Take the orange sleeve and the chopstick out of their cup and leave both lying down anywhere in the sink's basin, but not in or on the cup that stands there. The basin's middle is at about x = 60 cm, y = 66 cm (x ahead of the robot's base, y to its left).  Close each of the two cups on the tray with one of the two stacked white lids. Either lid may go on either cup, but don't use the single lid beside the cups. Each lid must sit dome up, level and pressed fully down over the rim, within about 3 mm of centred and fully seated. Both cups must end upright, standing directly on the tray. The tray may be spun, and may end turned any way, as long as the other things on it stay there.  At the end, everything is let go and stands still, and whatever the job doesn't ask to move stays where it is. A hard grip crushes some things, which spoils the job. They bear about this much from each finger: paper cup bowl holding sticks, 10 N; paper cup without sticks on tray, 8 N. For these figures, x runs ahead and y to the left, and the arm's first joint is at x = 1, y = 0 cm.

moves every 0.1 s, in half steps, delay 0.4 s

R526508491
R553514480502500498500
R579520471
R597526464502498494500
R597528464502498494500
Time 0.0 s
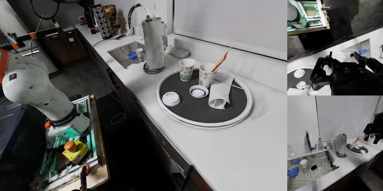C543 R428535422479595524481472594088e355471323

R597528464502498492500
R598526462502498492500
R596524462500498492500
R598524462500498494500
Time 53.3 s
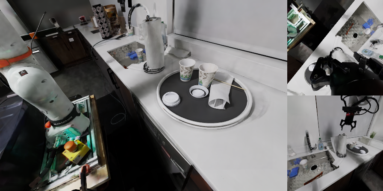C543 R473524454484598512533494594088e404468357

R540510387492486494500
R538516387492486494500
R536522389492486494500
R538526391492486492500
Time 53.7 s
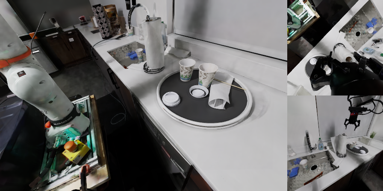C543 R480522443486598511526493596088e403467354

R538530393494488492500
R540534397496488490500
R540540399496488490500
R538542401496488490500
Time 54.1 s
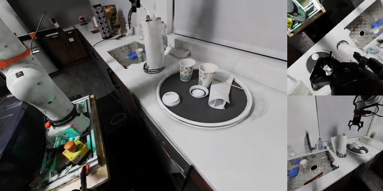C543 R487524428487599507517495598088e402466350

R536546403496488490500
R536550405496488490500
R534550407496488490500
R531554409496490490500
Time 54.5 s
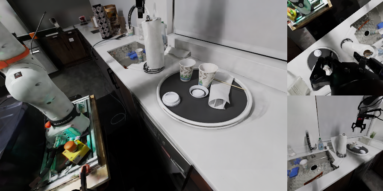C543 R493530416488599506509495599088e401465347

R531556409496490490500
R529556411496490490500
R527556413496488490500
R527558413496488490500
